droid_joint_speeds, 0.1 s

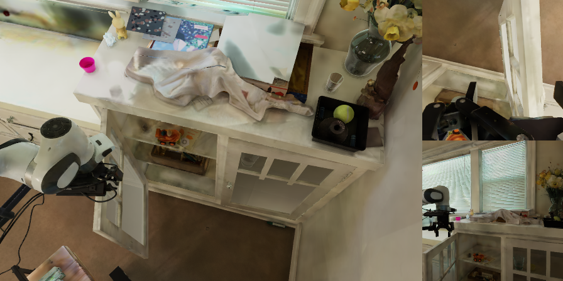R joints 116 21 -74 -138 28 139 -21, 362 302 -50, -4 -6 -100, -68 73 -2, 88. Camera 385 -172 887, 32 31 -89, 69 -72 0

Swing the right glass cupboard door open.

[-0.51, 0.16, 0.35, 0.26, 0.24, 0.08, -0.21, 0.00]
